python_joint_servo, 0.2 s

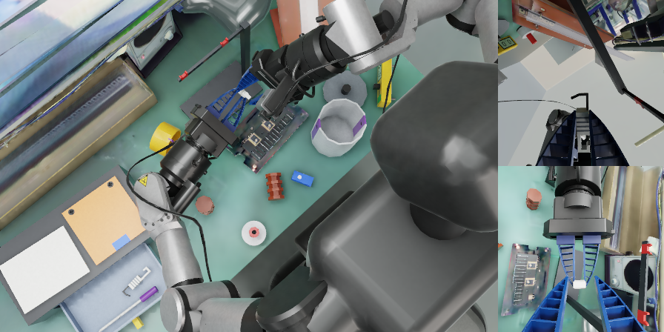R joints -54 -55 47 -130 124 -68 61, 373 -10 281, 36 52 -78, 84 19 51, 35. L joints -27 32 -31 -67 -38 -61 -125, 396 -6 235, 19 -98 4, 84 19 50, 15. Camera 124 212 1202, 14 -13 -98, -67 -74 0
right.servo_j([-0.948, -0.959, 0.815, -2.266, 2.171, -1.181, 1.059])
right.gripper.move(0.035)
left.servo_j([-0.474, 0.556, -0.536, -1.175, -0.662, -1.067, -2.183])
left.gripper.move(0.015)

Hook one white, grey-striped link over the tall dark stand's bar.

right.servo_j([-0.943, -0.958, 0.819, -2.264, 2.170, -1.179, 1.058])
right.gripper.move(0.000)
left.servo_j([-0.474, 0.556, -0.536, -1.175, -0.661, -1.067, -2.183])
left.gripper.move(0.000)
